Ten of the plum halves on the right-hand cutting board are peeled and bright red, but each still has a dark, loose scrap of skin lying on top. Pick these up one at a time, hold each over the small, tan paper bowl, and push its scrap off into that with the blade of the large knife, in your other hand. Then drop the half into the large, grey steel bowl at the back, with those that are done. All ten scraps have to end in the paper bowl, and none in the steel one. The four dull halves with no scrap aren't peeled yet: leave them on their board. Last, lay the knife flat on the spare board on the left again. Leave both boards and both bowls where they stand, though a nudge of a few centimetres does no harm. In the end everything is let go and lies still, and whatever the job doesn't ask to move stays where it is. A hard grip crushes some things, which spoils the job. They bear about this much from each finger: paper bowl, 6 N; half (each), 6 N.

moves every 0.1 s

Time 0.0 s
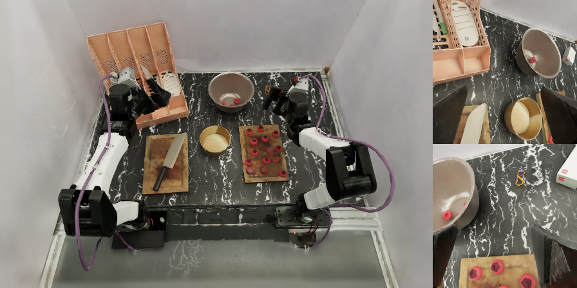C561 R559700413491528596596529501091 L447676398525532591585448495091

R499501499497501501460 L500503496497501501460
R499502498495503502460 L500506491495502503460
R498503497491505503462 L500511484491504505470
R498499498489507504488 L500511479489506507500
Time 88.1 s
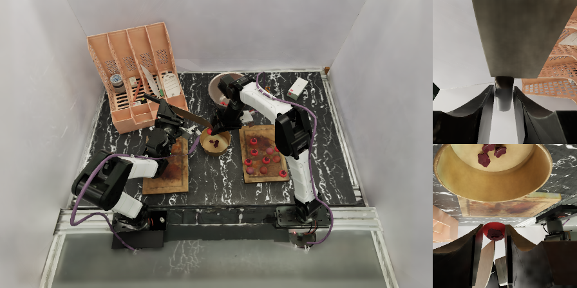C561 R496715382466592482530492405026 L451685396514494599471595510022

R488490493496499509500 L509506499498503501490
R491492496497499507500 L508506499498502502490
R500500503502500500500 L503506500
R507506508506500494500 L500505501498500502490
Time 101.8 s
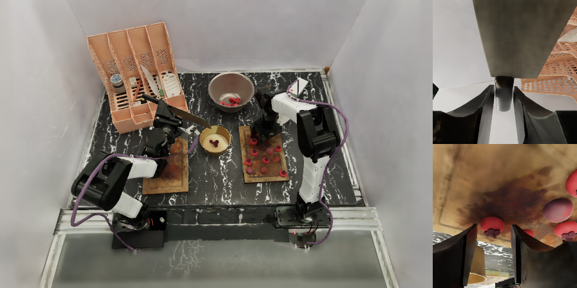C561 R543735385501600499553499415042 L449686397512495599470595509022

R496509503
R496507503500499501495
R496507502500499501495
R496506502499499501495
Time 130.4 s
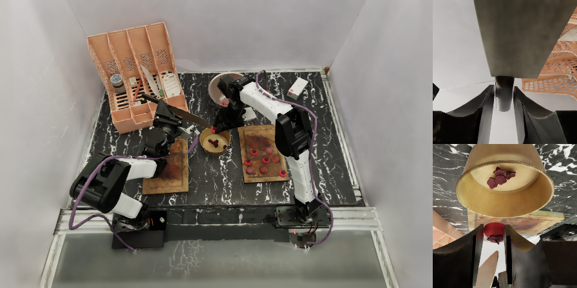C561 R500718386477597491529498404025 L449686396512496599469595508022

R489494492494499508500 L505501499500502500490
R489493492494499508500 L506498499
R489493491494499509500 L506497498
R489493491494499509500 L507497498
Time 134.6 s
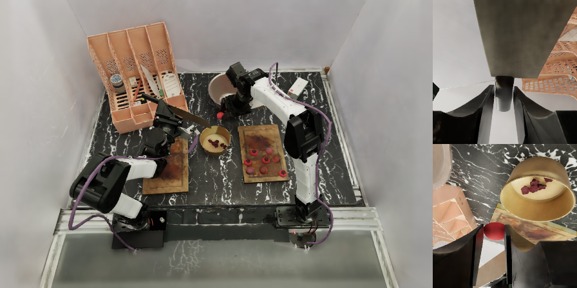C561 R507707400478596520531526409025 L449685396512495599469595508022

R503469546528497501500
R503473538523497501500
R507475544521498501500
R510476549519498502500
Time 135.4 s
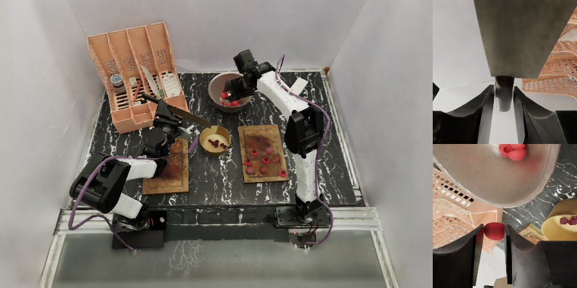C561 R511703422477587544533549419025 L449685396512495599469595508022

R504505537510498500500
R502502530509498501500
R499499526509498502500
R498502526509498502500
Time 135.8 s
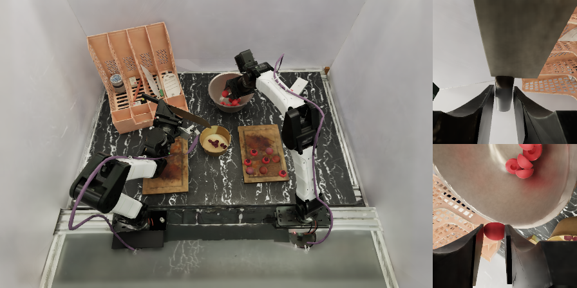C561 R512707427477586546534551421025 L449685396512495599469595508022

R499505525508498502500
R500505522507499502500
R500502520507499502500
R499500519507499502500
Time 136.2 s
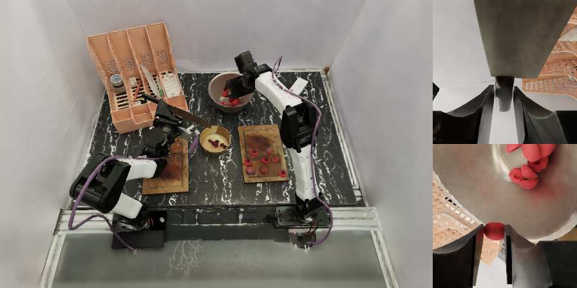C561 R512710431477585547535553422025 L449685396512495599469595508022

R499502518506499502500
R500503517506499502500
R500501516505499502500
R501497514505499502517
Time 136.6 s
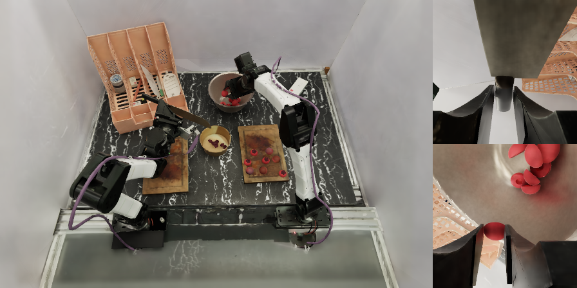C561 R512713432477585548535553423027 L449685396512495599469595508022

R501495511504500502517
R500494510505499502513
R500493510505499502500
R500493510505499502500
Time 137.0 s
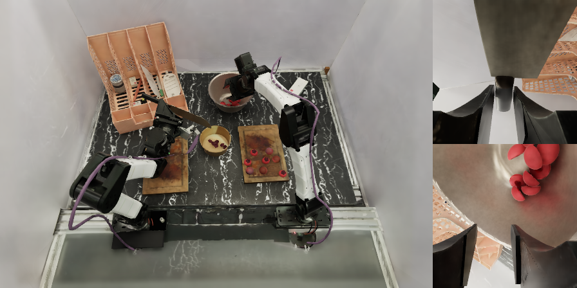C561 R512713433477585548535553423041 L449685396512495599470595509022

R500493510505499502500
R500493510505499502500
R500494509504500502500
R500496506
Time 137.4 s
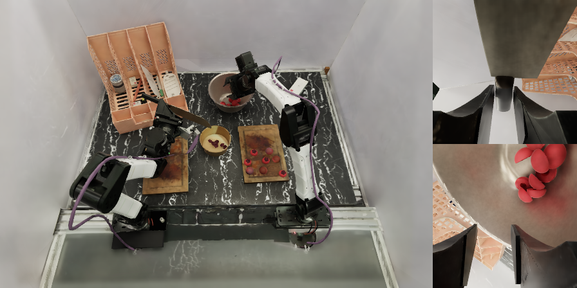C561 R512712435476583551534556424041 L449685396512495599470595509022

R499497503
R498499500
hold
hold
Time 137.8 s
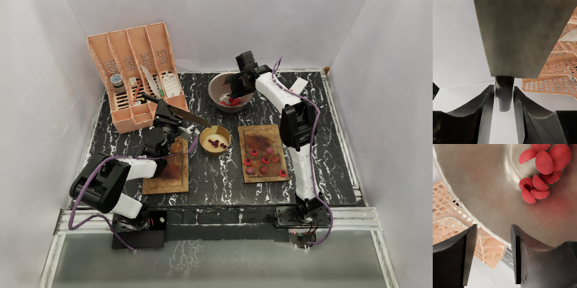C561 R512711435476582552534557425041 L449685396512495599470595509022

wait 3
R506492491498499499500
R513483483497499498500
R520477472495499497500
R527470462494499496500
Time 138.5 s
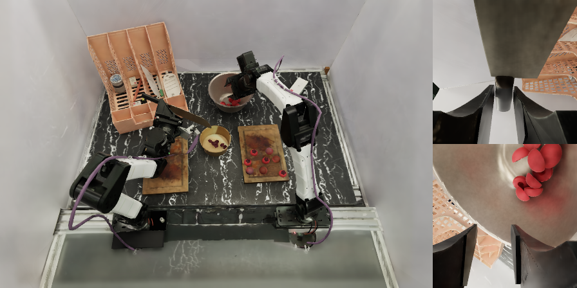C561 R514711432476584549535554424041 L449685396512495599470595509022

R530464456494498496500
R529469452493498496500
R528479449491498495500
R528491446489498494500
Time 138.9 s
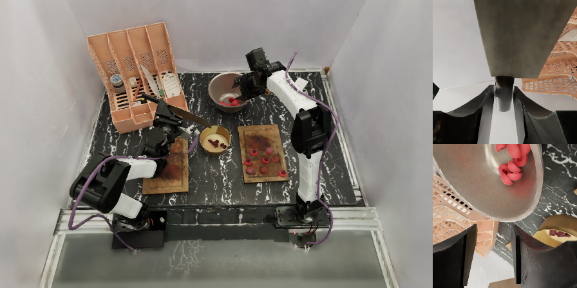C561 R522701421479587545538550422041 L449685396512495599470595509022

R527499445488497493500
R526501444488497493500
R525501445488497494500
R524503445489498494500
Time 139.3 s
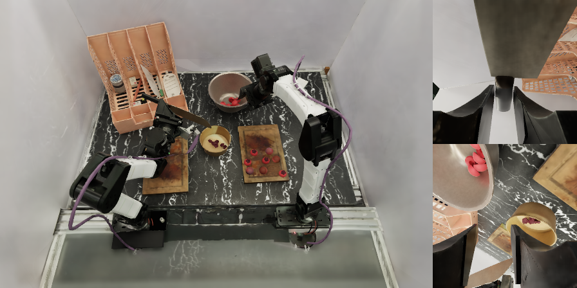C561 R528702408482592536542540419041 L449685396512495599470595509022

R524505445489498494500
R523508447489498494500
R522511448488498493500
R521514449487497493500
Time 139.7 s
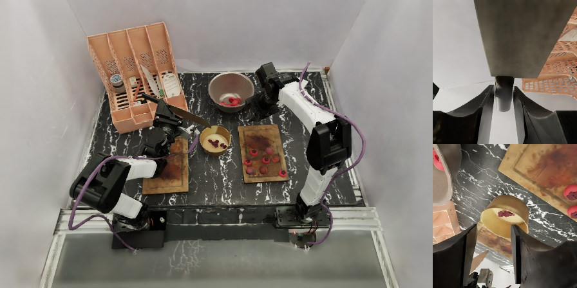C561 R533705395486595527546531417041 L449685396512495599470595509022

R521518447486497493500
R520523449486497492500
R519527451486497492500
R517528455486497492500
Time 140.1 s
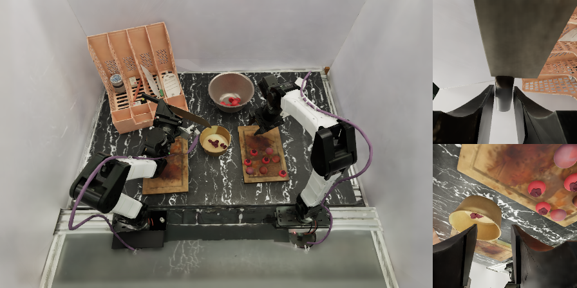C561 R538712383491598515549518415041 L449685396512495599470595509022

R514521465489497493500
R511520474491497493500
R509519481493497493500
R509522483493497493500
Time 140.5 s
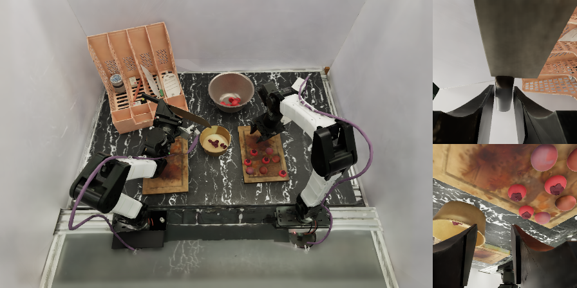C561 R540718377494599508551511415041 L449685396512495599470595509022

R508523484492497493500
R507523486493497493500
R506521487493498493500
R507519487494498493500
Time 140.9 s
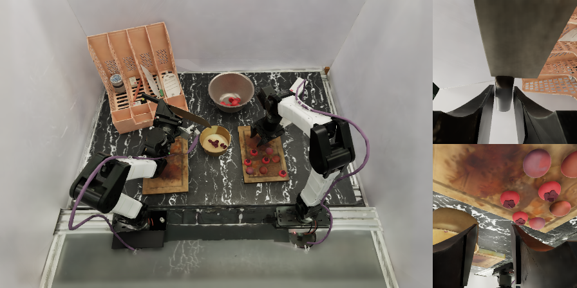C561 R541722376496600504552506415041 L449685396512495599470595509022

R506517487494498494500
R507517487494498494500
R507516487495498494500
R506512487495499494500
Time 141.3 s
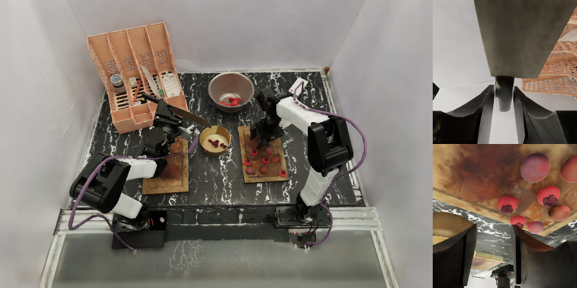C561 R541725376497600503553504415041 L449685396512495599470595509022

R506509487495499495500
R505507488495500495500
R505507488495500495500
R505507489495500495500
R505507489496500495500
R505506489496500495500
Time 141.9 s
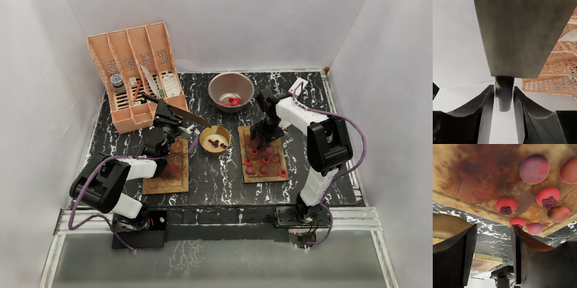C561 R541726375497600502553503416042 L449685396512495599470595509022

R505505489496500496500
R505504490496500496500
R505504492496500497500
R503502495498500498500
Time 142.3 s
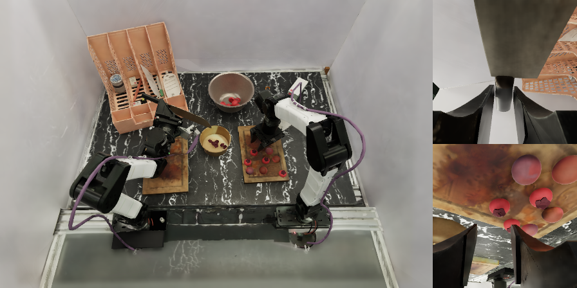C561 R542727373501600499554499416041 L449685396512495599470595509022

R502501497
hold
hold
R499498501
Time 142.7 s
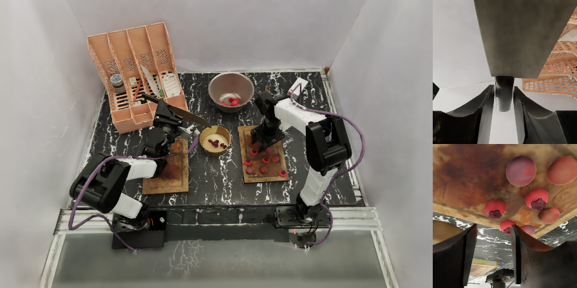C561 R543728372502600498554498416042 L449685396512495599470595509022

R499497502
R499498502
R499498502
R499498502
R499498502
R499498502
R499498502
R499498501
R499498501
R499498501
R499498501
R499498501
R497507502501501501500
R495516503502501502500
R496522502
R497525500
R497522502
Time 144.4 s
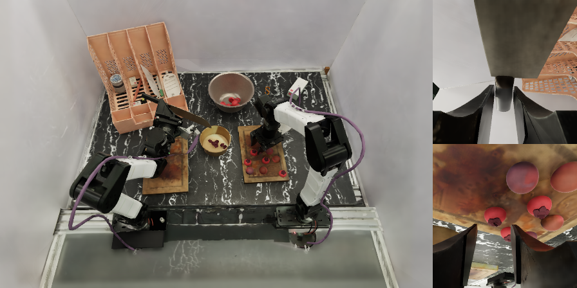C561 R542732372501600500553500415042 L449685396512495599470595509022

R497520502
R497519501499499500500
R499519498497499499500
R499517497496500499500
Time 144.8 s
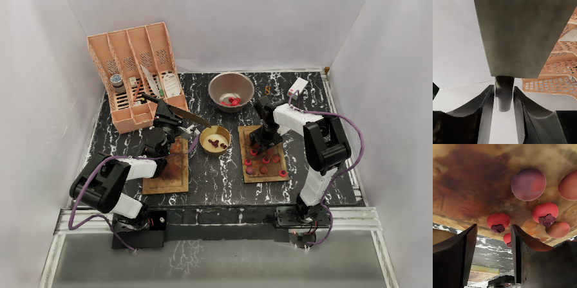C561 R542734373500600502554501416042 L449685396512495599470595509022

R500515497496500499500
R500512497497500499495
R500511497497500500495
R500511497497500500495
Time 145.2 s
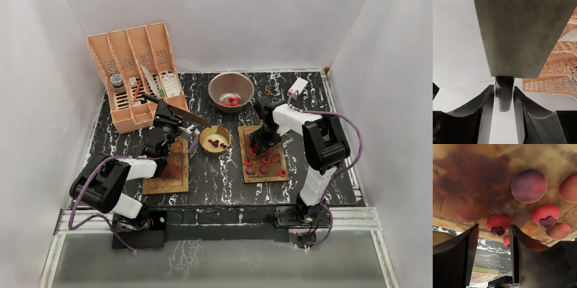C561 R542735373500600501553501415037 L449685396512495599470595509022

R500511497497500500495
R501510497497500500495
R500506498498500500495
R499502499499500500495
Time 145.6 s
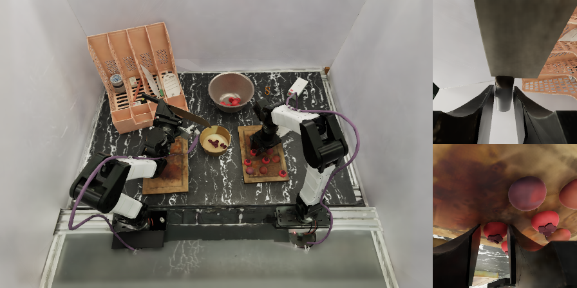C561 R542737372501600499553499415031 L449685396512495599470595509022

R499500500500500500495
R500500499500500500495
R500500499499500500495
R500500499499500500495
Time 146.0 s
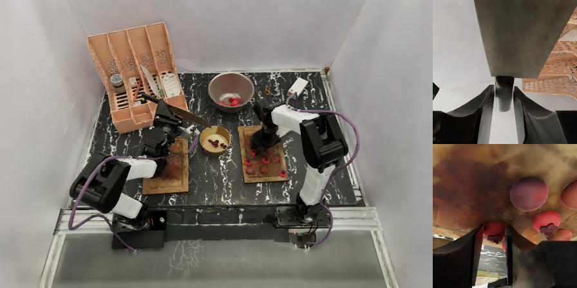C561 R542737372501600499553499415026 L449685396512495599470595509022

R500500498499500500495
R500500499500500500495
hold
R500490499500501500508
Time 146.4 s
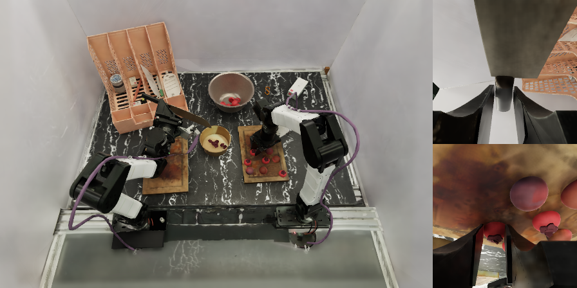C561 R542737372501600499553499415026 L449685396512495599470595509022

R499479499499502500500
R495463502499504501500
R491448507500506502500
R482444515501508503500
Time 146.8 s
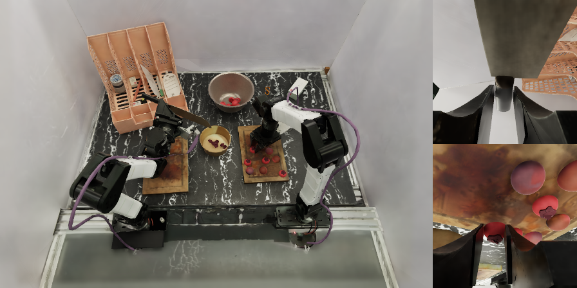C561 R540731374500600497550497414026 L449685396512495599470595509022

R478447515501510504500
R471459516499511505500
R468473517496511505500
R464487518494511505500
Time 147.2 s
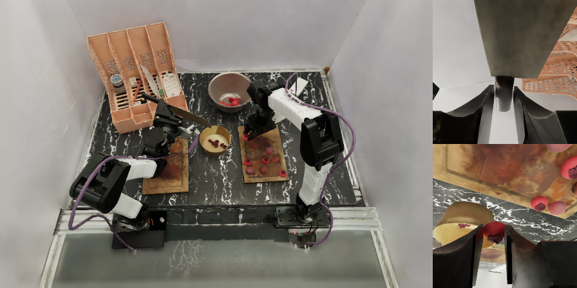C561 R532719381496600499543501410026 L449685396512495599470595509022

R461493519494511505500
R469492514496509505500
R466490512497509506500
R463489510498508507500
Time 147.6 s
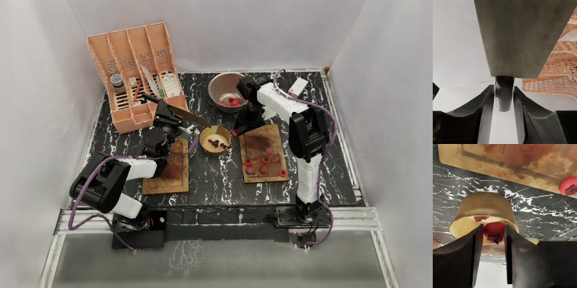C561 R521720386491599495535498406026 L449685396512495599470595509022

R460490510498508508500
R459491506498506508500
R464491501498505508500
R469490500498504507500
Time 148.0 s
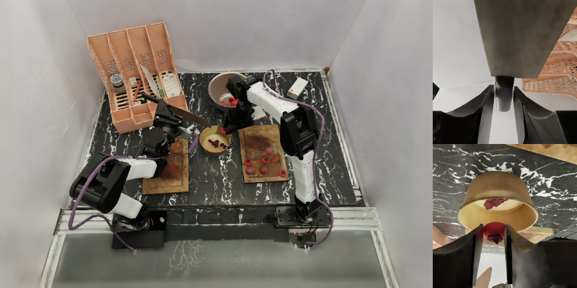C561 R510720387485599493531498405026 L449685396512495599470595509022

R473489500499504507500
R477489502500503506500
R481490502500503506500
R483490503501502505500
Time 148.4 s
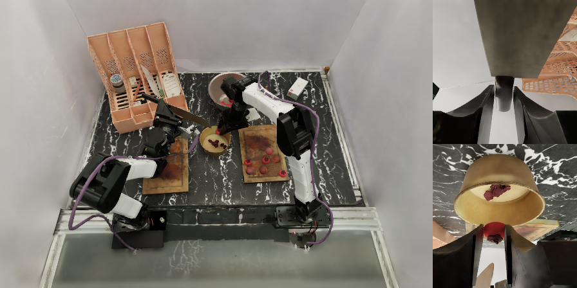C561 R505720386482598491529496404026 L449685396512495599470595509022

R483490504501502505500
R483490505502501505500
R485490505502501505500
R490491504502500504500
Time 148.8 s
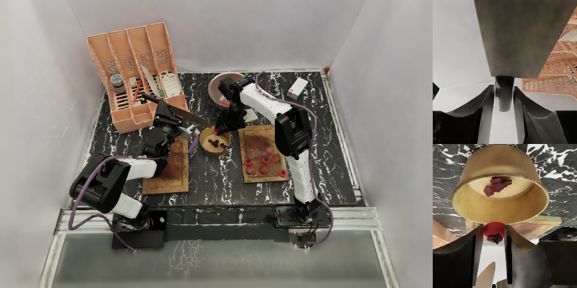C561 R502720386481598490528496404026 L449685396512495599470595509022

R495491505502500503500
R496491505503500503500
R496491505503500503500
R496491505503500503500
R496491505503500503500
R495491505503500503500
R496491505503500502500
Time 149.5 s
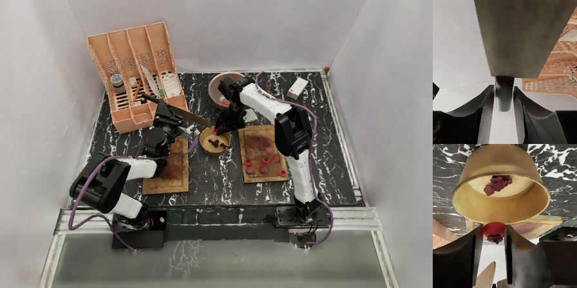C561 R502720386480598490528496404026 L449685396512495599470595509022

R496491505502500502500
R497491504
R498494502
hold
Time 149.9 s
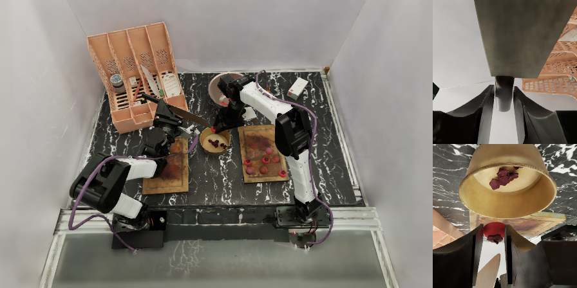C561 R501718387478597493528499404026 L449685396512495599470595509022

hold
hold
hold
hold
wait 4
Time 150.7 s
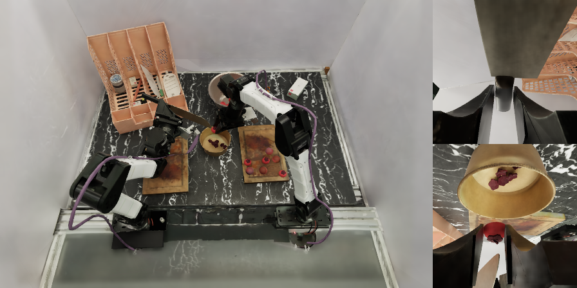C561 R501718387478597492528498404026 L449685396512495599470595509022

hold
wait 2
R496497497498500503500 L502502500
R492495494496499506500 L504503500499501500490
R490494492495499507500 L505503500
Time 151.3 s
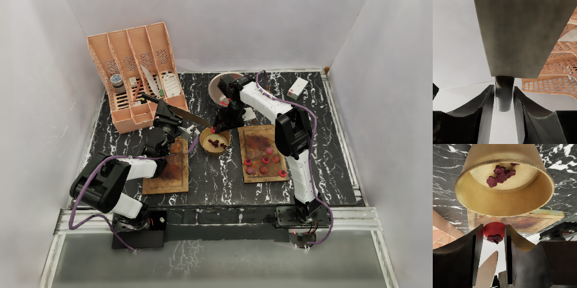C561 R500718386476597490529497404026 L449685396512495599470595508022

R490493492495499508500 L505502499
R490493493496499507500 L506502499499502500490
R490493493496499507500 L507502499
R490493493496499507500 L507502499
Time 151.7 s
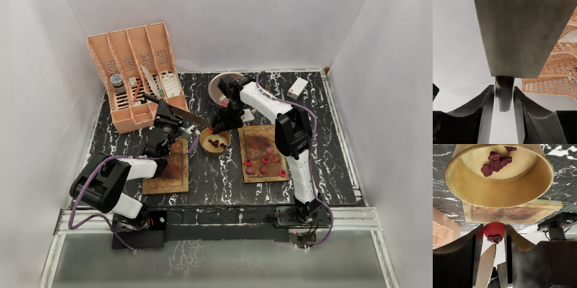C561 R498716384471595486529495404026 L450685396513495599470595508022

R490493493496499507500 L507502499499502500490
R489492492495499508500 L508502499
R488491492495499509500 L508503499499502501490
R487490491494499510500 L508503498
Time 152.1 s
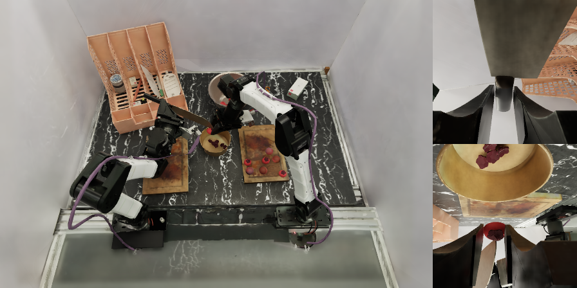C561 R496715383466593483530493405026 L451685396514495599471595509022

R487489491494499510500 L508503498499502501490
R490492493496499508500 L506504499
R493494495497499505500 L504504499
R502502502502500498500 L500504500
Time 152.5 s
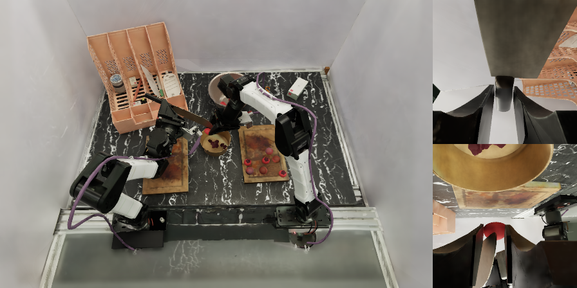C561 R494713381461590479531491405026 L452685396515495599471595510022

R508508507506500493500 L497503501499499501490
R509509508506501493500 L497503501
R512510510508501491500 L496503501
R513510511508501490500 L495503501499499501490
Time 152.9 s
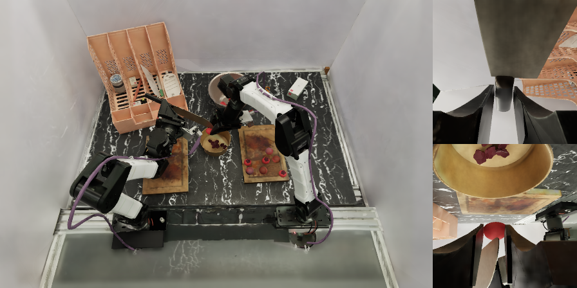C561 R496715383466592482530493405026 L452685396515495599471595510022

R513510511508501491500 L494503501
R512509510507501491500 L493503501499498501490
R511508510507501492500 L493502501
R511507510507501492500 L493502501500498501490
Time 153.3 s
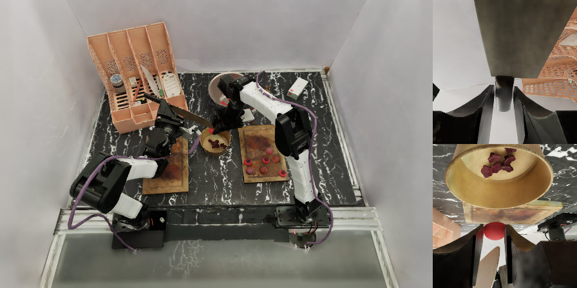C561 R498717385472595487529495404026 L451685396514495599471595509022

R511507510506501492500 L493502501
R510506509506501493500 L494502501
R508504507505500495500 L495502500
R505503505503500497500 L496501500
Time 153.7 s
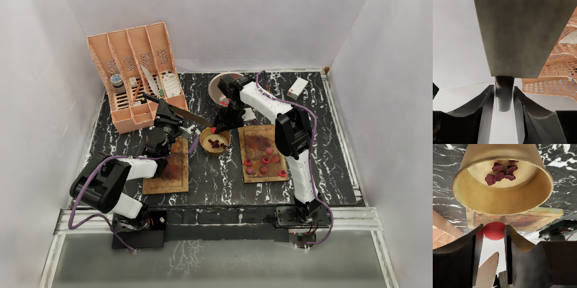C561 R500717386476597490529497404026 L450685396513495599471595509022

R504502504503500498500 L496502500
R503501504503500498500 L497502500
R503502503502500498500 L497502500
R502501503
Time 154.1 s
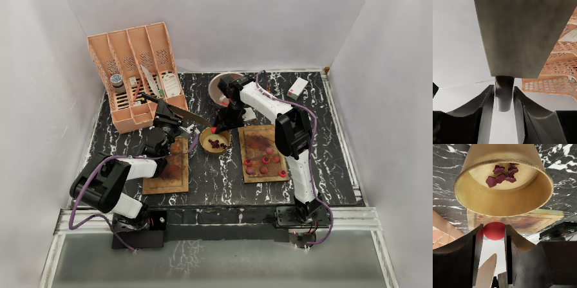C561 R501718386477597490528497404026 L449685397512495599470595509022

R502501502
L501502499
L501502499
L500502499
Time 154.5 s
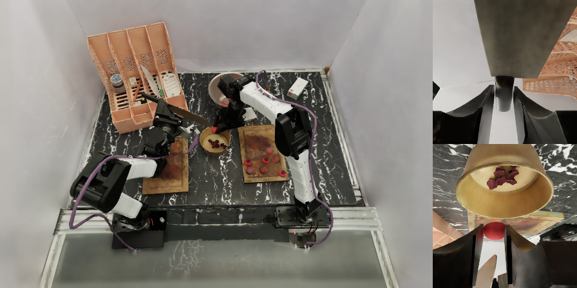C561 R501718386478597491528498404026 L449685397512494599470595509022

L500502499
L500502499
L500502499
hold
hold
